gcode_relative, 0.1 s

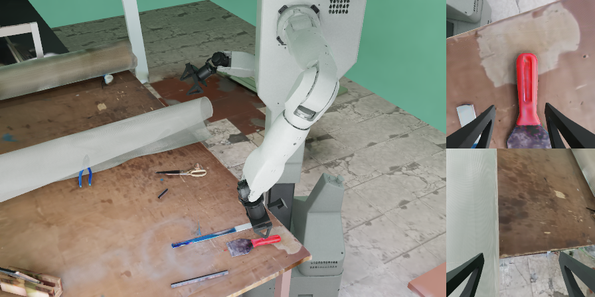R 446 -243 208, 80 1 -60, 31 -86 40, 89. L 153 582 52, -27 -5 -96, -18 98 0, 57. Base. Camera 336 1878 1297, -3 -82 -56, -100 3 0

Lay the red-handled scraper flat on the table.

T2 G91 G1 X0.3 Y-1.5 Z-0.1 A-0.7 B0.1 C0.0 S58.4
